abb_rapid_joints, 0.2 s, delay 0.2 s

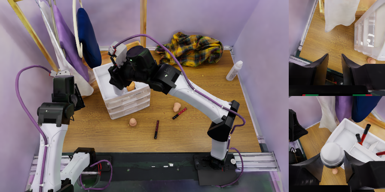R joints 59 108 121 -36 -2 1, 275 159 353, 43 80 -41, 87 -49 -5, 43. L joints -3 52 70 -66 -17 -18, 208 335 262, 66 26 -71, 36 -93 0, 32. Camera -160 45 958, 50 -1 -87, -1 -100 0
T_ROB_R: MoveAbsJ [58.6,108.3,120.8,-36.2,-2.4,1.4], vmax, fine, tool0;
T_ROB_R: g_MoveTo 42.6;
T_ROB_L: MoveAbsJ [-3.2,51.6,70.0,-65.8,-16.6,-17.8], vmax, fine, tool0;
T_ROB_L: g_MoveTo 32.0;

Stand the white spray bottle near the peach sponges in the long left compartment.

T_ROB_R: MoveAbsJ [57.9,117.3,134.5,-38.4,-0.6,-0.1], vmax, fine, tool0;
T_ROB_R: g_MoveTo 28.4;
T_ROB_L: g_MoveTo 31.6;
